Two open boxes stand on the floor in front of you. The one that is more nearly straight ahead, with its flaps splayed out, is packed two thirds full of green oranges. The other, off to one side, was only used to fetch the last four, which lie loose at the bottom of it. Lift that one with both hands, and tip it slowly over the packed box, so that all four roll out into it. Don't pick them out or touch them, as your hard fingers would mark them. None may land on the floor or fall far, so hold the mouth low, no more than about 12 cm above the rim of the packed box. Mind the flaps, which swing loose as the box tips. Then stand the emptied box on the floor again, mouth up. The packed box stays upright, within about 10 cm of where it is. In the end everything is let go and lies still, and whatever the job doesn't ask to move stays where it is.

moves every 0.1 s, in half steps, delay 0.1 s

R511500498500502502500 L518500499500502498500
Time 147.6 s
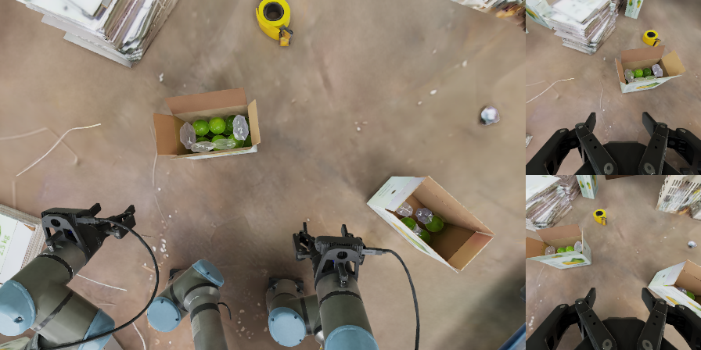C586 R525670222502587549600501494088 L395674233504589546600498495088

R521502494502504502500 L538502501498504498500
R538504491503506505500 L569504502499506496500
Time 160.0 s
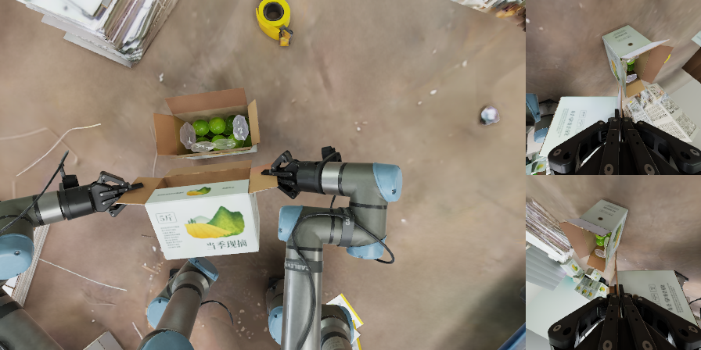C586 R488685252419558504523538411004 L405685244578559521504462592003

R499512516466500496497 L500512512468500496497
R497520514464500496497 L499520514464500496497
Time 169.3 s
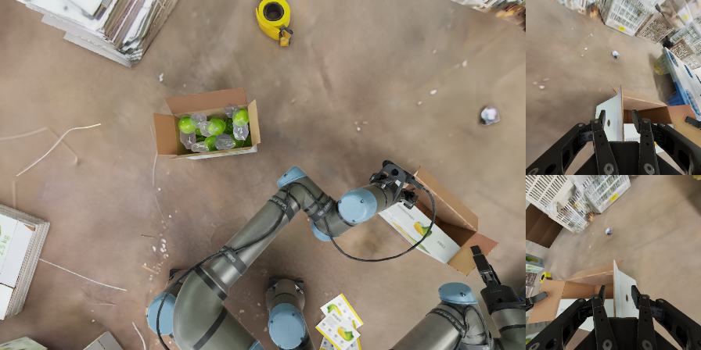C586 R650720192509572569562550440066 L596720243568572514564450442067

R490434486500500500522 L486434489500502500520
R487416481493494505509 L482416487495506505508
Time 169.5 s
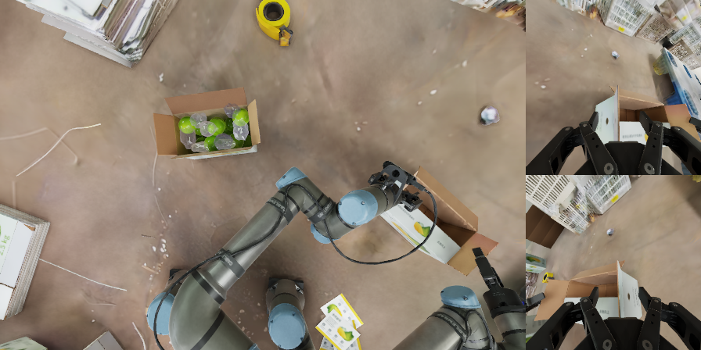C586 R649714191509572569562550440087 L595714242568572513564450442088

R486408477490490508500 L479406484490510510500
R488408477485486514500 L478406488485512514500
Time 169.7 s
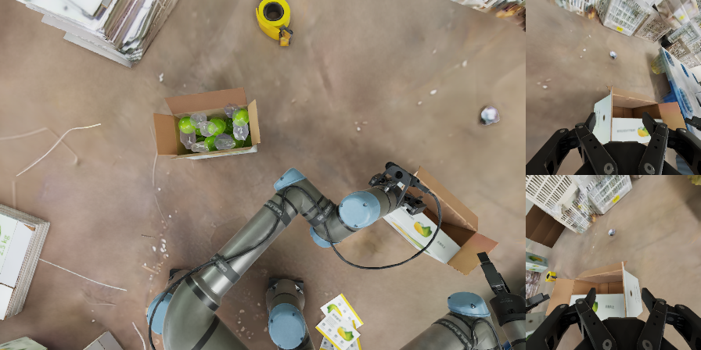C586 R647707189504574567562550440087 L593707240566574509564450442088

R492418478485486514500 L477416490485514514500
R497436485488488510500 L482436497490512510500
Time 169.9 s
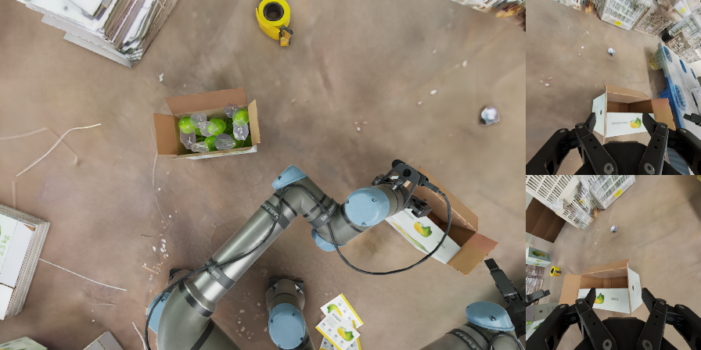C586 R646699187498577563563550440087 L591699239563577503564450442088

R500454488493492507500 L486448499493508505500
R501476494 L491472503
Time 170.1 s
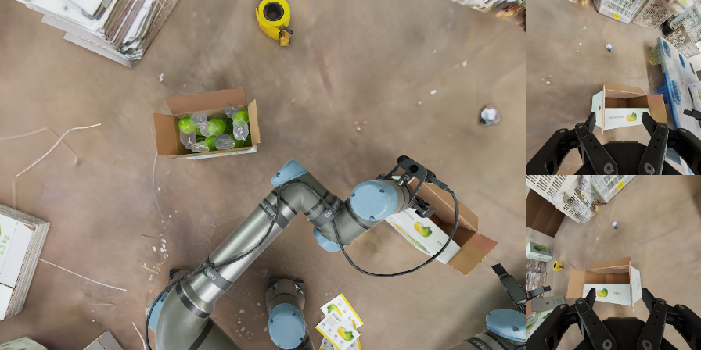C586 R646694186494579561563550441087 L590694238561579498563450441088

R503490496 L495484503
L498494502
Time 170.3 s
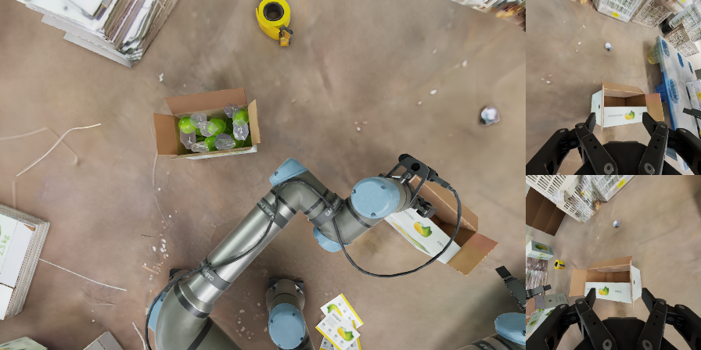C586 R646693186494579561563550441087 L590694238561579498563449441088

L498494502
L498496502
L498496502
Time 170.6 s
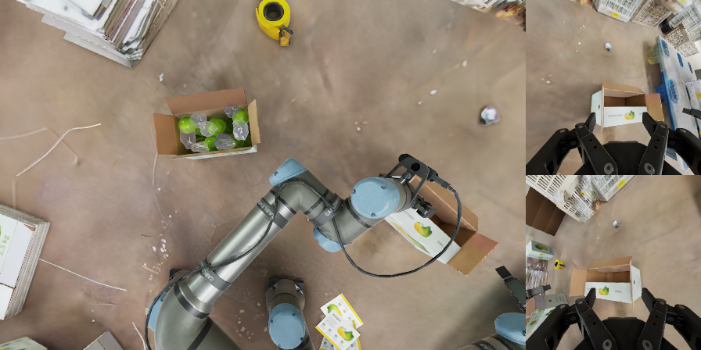C586 R646693186494579561563550441087 L590693238562579498563449441088

hold
hold
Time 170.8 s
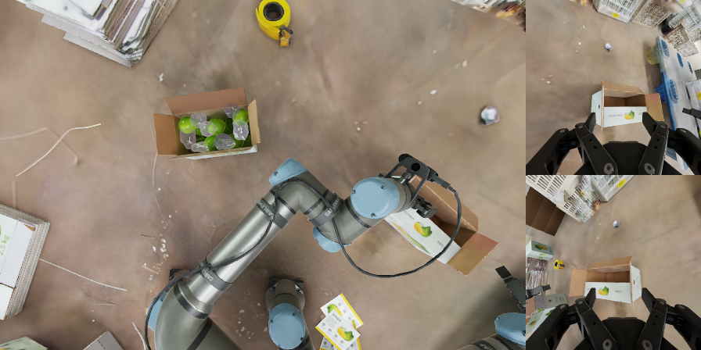C586 R646693186494579561563550441087 L590693239562579498563449441088

hold
hold
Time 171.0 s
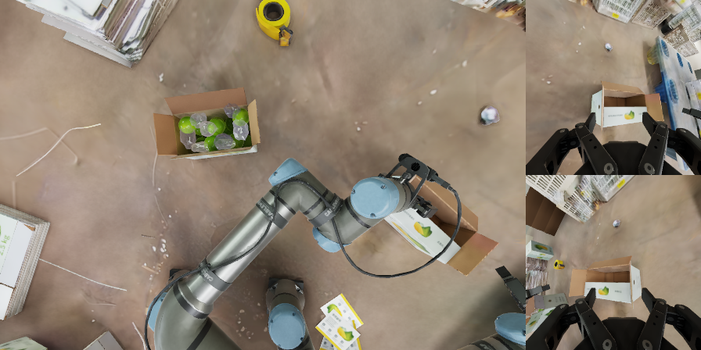C586 R646693186494579561563550441087 L590693239562579498563449441088

hold
hold
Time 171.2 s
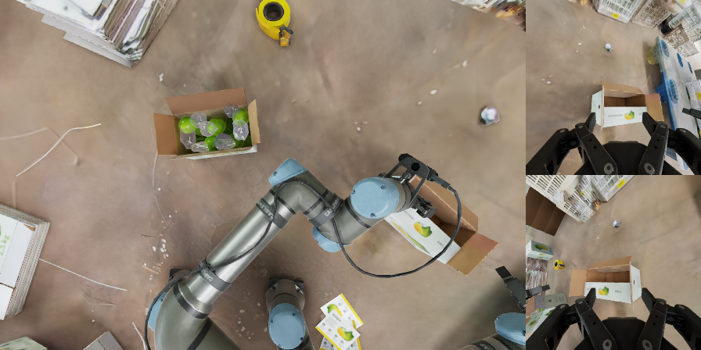C586 R646693186494579561563550441087 L590693239562579498563449441088

hold
hold
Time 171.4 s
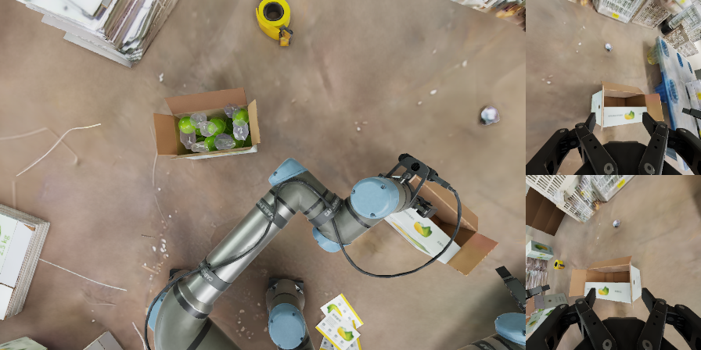C586 R646693186494579561563550441087 L590693239562579498563449441088

hold
hold
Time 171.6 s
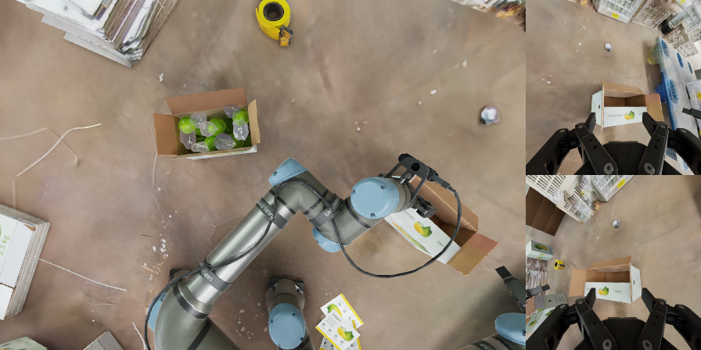C586 R646693186494579561563550441087 L590693239562579498563449441088

hold
hold
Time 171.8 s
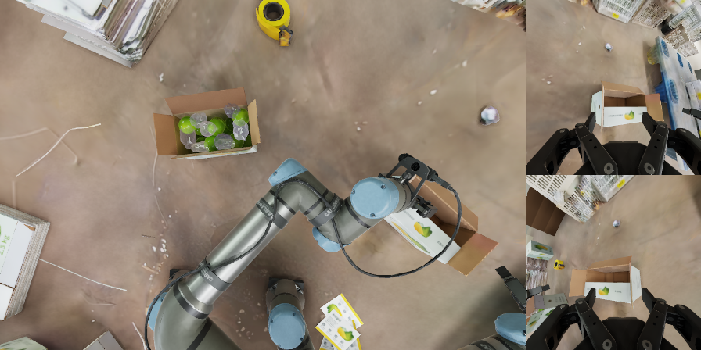C586 R646693186494579561563550441087 L590693239562579498563449441088

hold
hold
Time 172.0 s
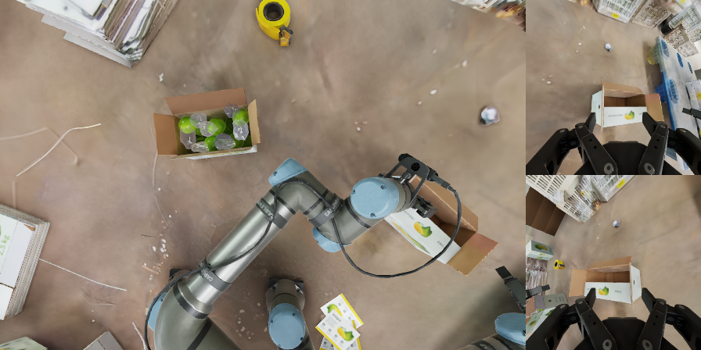C586 R646693186494579561563550441087 L590693239562579498563449441088

done
